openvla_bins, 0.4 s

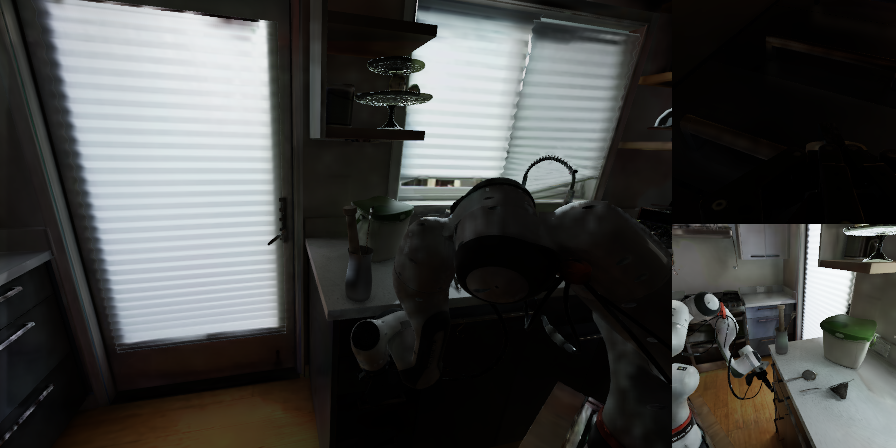R 143 492 878, 22 67 71, -92 39 -9, 0. Camera 475, 3 -96 -29

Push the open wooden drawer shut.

136 122 96 135 117 114 116
